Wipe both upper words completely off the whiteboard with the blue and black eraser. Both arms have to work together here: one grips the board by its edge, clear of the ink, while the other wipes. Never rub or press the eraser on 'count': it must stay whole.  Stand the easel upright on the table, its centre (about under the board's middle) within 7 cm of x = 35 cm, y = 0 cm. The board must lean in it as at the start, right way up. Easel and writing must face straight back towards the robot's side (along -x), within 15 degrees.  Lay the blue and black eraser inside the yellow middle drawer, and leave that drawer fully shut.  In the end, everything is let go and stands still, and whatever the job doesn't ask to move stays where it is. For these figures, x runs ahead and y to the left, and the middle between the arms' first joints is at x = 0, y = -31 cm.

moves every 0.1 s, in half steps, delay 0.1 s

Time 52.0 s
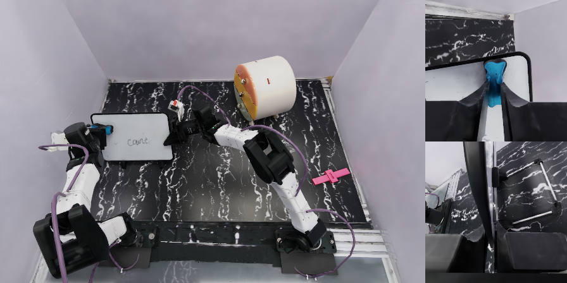C560 R452693360403521491504554584004 L394680364455547576515420558018

R506508494 L494480515509512509490
R507508495 L505480512508508511490
R506508494 L514480512508504511490
R506508494 L533478511508502511490
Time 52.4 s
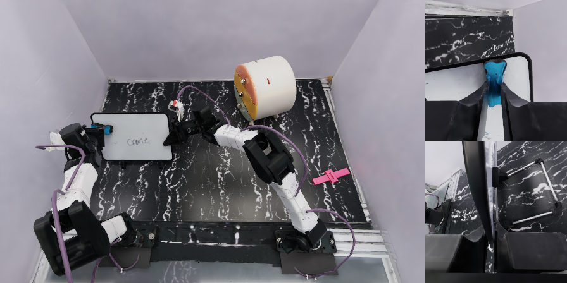C560 R452693360403521492504554584004 L394680364459547578517420557018

R506508494 L547478509508500511490
R506508494 L562478506509500509490
R506508494 L566480504508498506490
R506508494 L564488500506496506490
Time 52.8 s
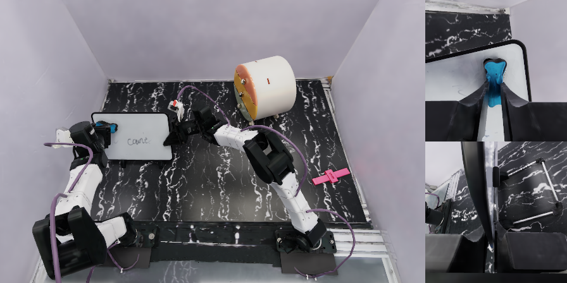C560 R452693359403521492505554584004 L400678366457544579521420556018

R506508494 L558494497503492504490
R506508494 L557498494503490504490
R506508494 L558500493501490503490
R506508494 L557498492501490503490
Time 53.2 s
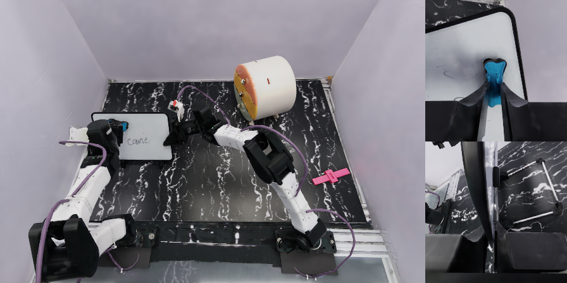C560 R452693359403521492505554584004 L411677367455542579523420555018

R506508494 L556498494501490503490
R506508494 L557496494502492501490
R506508494 L560492498504492502490
R507508495 L561490501504494502490
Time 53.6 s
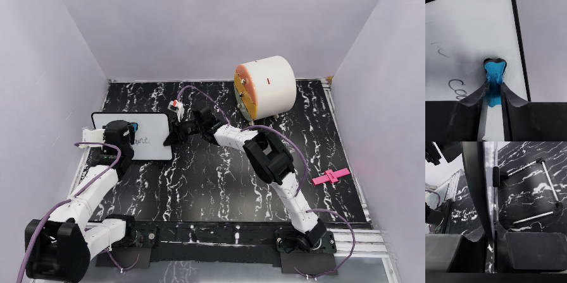C560 R452693359403521492505554584004 L420677365452541577523420556018

R506508494 L559486504504492502490
R506508494 L561486505504492502490
R507508495 L567486506504494500490
R506508494 L562484504
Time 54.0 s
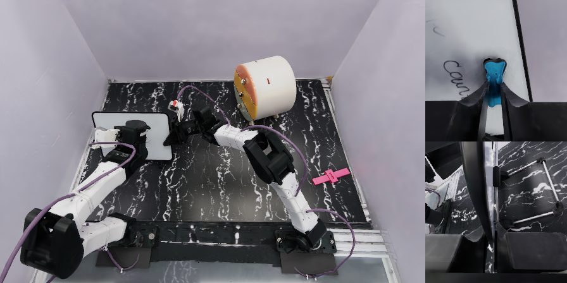C560 R452693360403521492505554584004 L429677365448540576523421557018

R506508494 L553482499
R506508494 L536470488
R506508494 L522454476
R506506494 L503430474505496498490
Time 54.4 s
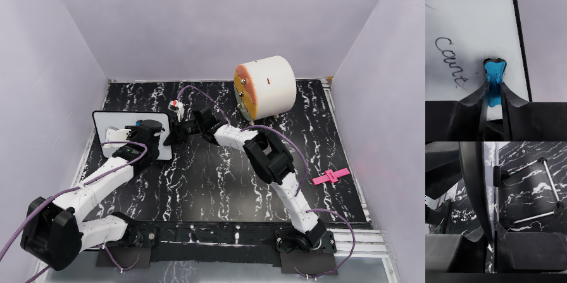C560 R452693360403521492505554584004 L437677364450541576523422558018

R506508494 L490408476507496499490
R506506494 L479394489508498498490
R506508494 L474392497506502497490
R506508494 L478418499
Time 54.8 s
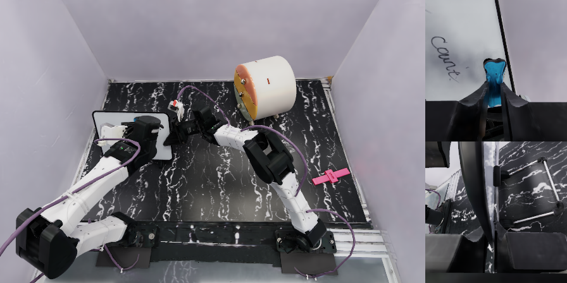C560 R452693360403521492505554584004 L438666362451541577521420556018

R506508494 L485440499500506500490
R506506494 L496466495497508501490
R506508494 L502478496499508502490
R506508494 L501478498
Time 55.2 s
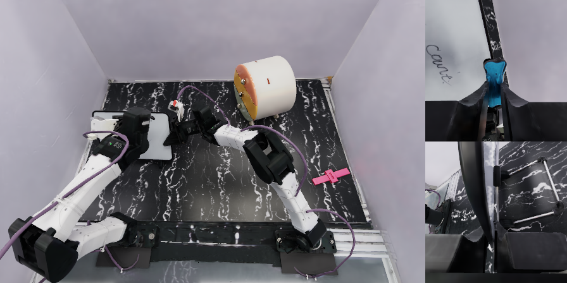C560 R452693360403521492505554584004 L435659362451542577521420556018

R506508494 L501476498
R506508494 L501474498
R506508494 L500474500
R506508494 L500476500
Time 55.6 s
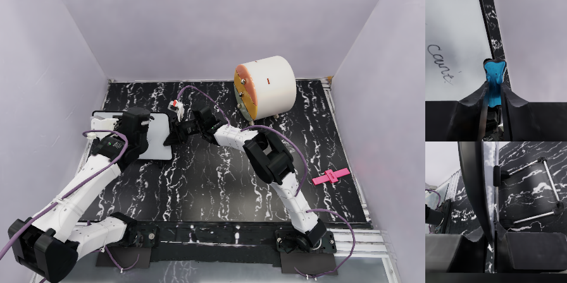C560 R452693360403521492505554584004 L435659362453542577522420557018

R506508494 L499480502
R506508494 L499490502
R506508494 L501496503
R506508494
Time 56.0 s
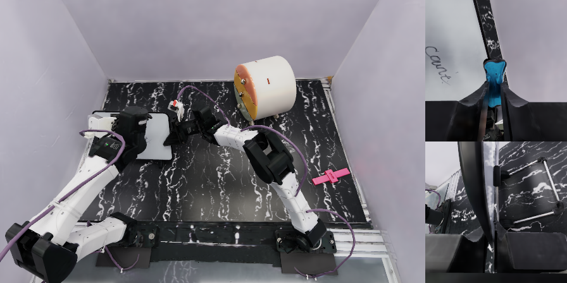C560 R452693360403522492505554584004 L435656362453541578523420555018

R506508494
R506508494 L503500499500502500490
R506508494 L506504497499506502490
R506508494 L510510490498514508490
R506508494 L516516483495522513490
R506508494 L522530476494532520490
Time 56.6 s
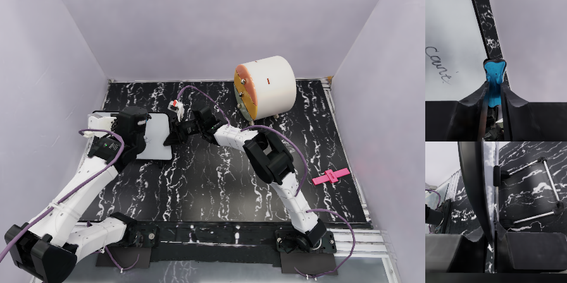C560 R452693360403522492505554584004 L435656361455540580525420554018

R506508494 L528548469489540526490
R506508494 L531558467487546529490
R506508494 L536556467487550529490
R506508494 L540554467488552530490
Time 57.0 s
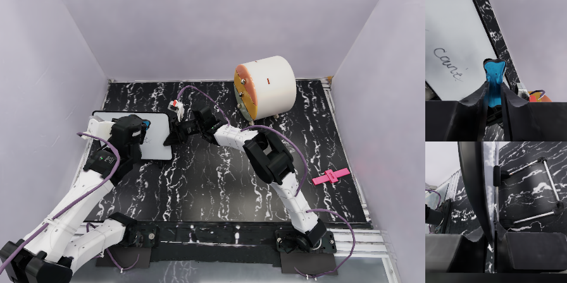C560 R452693360403522492505554584004 L437659356464539585542426552018

R506508494 L542554468488554530490
R506508494 L545556467488554530490
R506508494 L545558467488556530490
R506508494 L545558467488556530490
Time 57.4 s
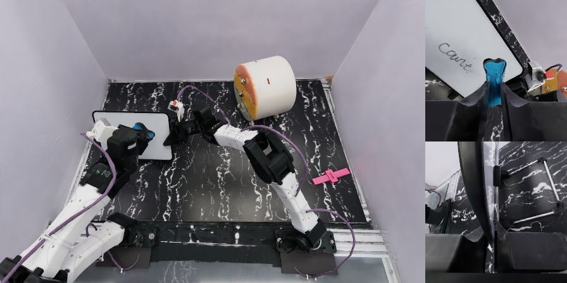C560 R452693360403522492505554584004 L440665351479539590562435543018

R506508494 L545558467488556530490
R506508494 L547558468490556531490
R506508494 L547560468491556529490
R506506494 L547560468489556528490
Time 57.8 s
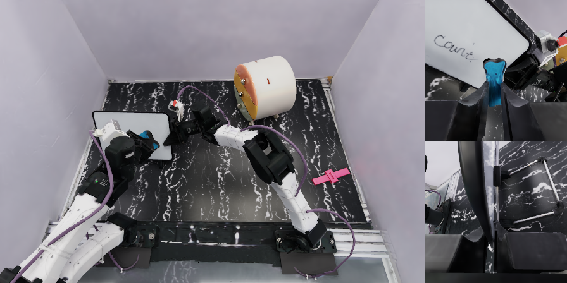C560 R452693360403522492505554584004 L445670346495542591580447528018

R506508494 L547558466489556528490
R506508494 L549556467490558527490
R506508494 L548560465488558527490
R506508494 L548562462488558527490
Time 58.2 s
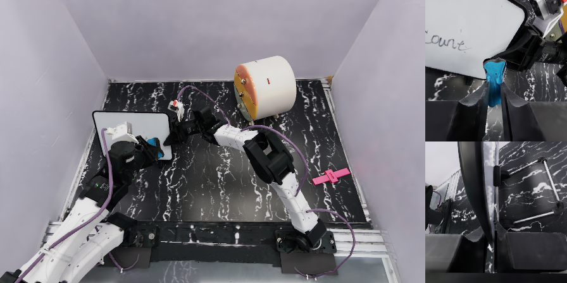C560 R452693360403522492505554584004 L450675342512545588590458509018

R506508494 L548562462488558527490
R506508494 L547568459485558528490
R506508494 L546570457482558529490
R506508494 L546568457483558527490
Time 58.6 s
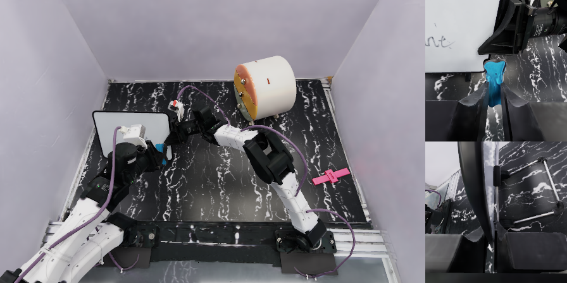C560 R452693360403522492505554584004 L455678338527549583594470487018

R506508494 L546568457483558527490
R506508494 L545562458484558525490
R506506494 L544556460484558525490
R506508494 L543552462487558525490
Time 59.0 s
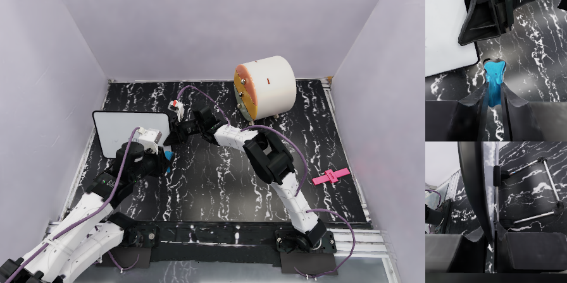C560 R452693360403522492505554584004 L461685334540558571592480465018

R506508494 L545542463488558523490
R506508494 L547532466491560520490
R506508494 L549522472493560517490
R506508494 L548524474493560517490
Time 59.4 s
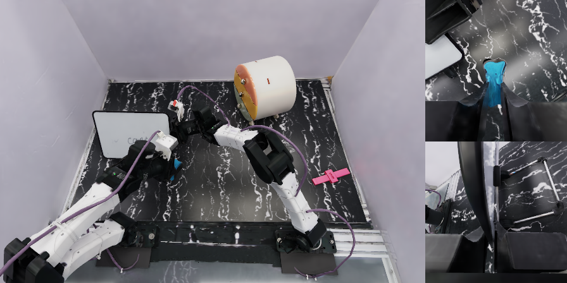C560 R452693360403522492505554584004 L466692330547568557583488446018

R506508494 L547530471492558519490
R506508494 L547532468492560519490
R506508494 L547532468493560517490
R506508494 L546532470493558517490
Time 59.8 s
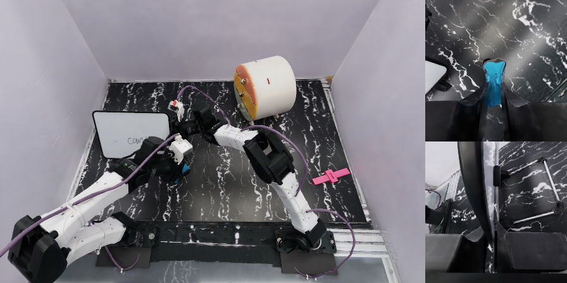C560 R452693360403522492505554584004 L473696328553575540565495424018

R506508494 L544534469493558517490
R506508494 L543534466495558518490
R506508494 L541534465496558516490
R506508494 L538534463496558516490
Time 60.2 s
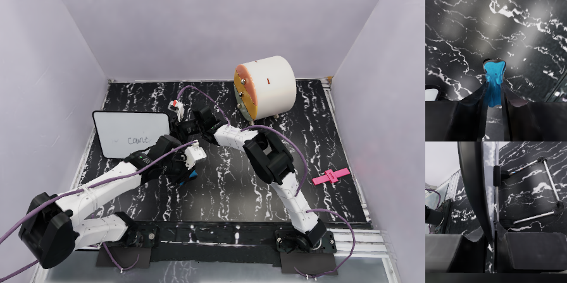C560 R452693360403522492505554584004 L479700326553581525543499410018

R506508494 L536534463496560516490
R506508494 L531532462494554515490
R506508494 L527528462495550513490
R506508494 L519532465494540511490
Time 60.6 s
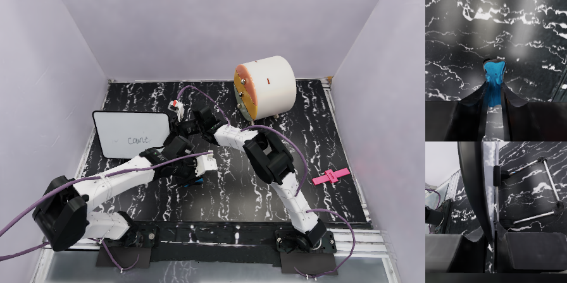C560 R452693360403522492505554584004 L484704324551585513521503402018

R506508494 L513540468494530508490
R506508494 L506546472491520504490
R506508494 L503550477492514502490
R506508494 L505550478491510500490
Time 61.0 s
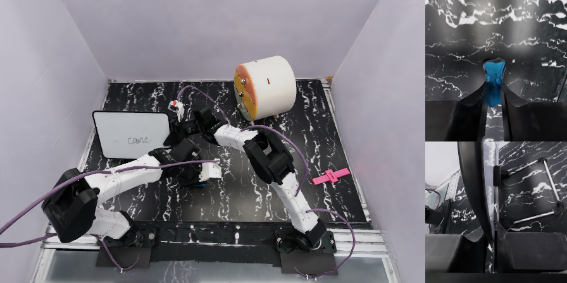C560 R452693360403522492505554584004 L486708322548588506505504400018

R506508494 L502552476491506500490
R506508494 L501544473491506500490
R506508494 L500532475491504500490
R506508494 L500524475492504498531
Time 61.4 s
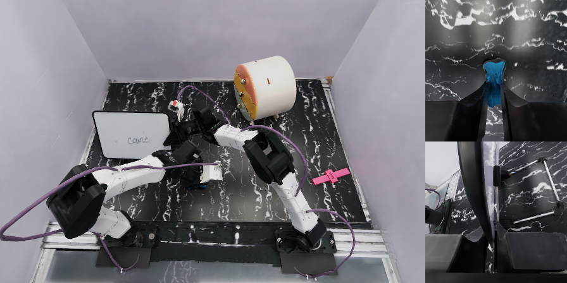C560 R452693360403522492505554584004 L486712322548588506504505400018

R506508494 L498524474489504499531
R506508494 L497524471488504501528
R506508494 L495524470488504501500
R506508494 L494522474490504502500
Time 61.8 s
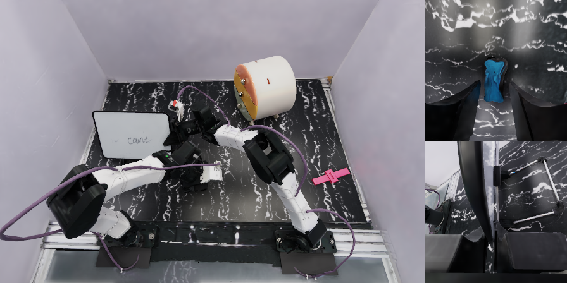C560 R452693360403522492505554584004 L487713322549587505503504400047

R506508494 L497514480493502501500
R506508494 L500506491
R506508494498496499540 L504500497
R506508494498496499540
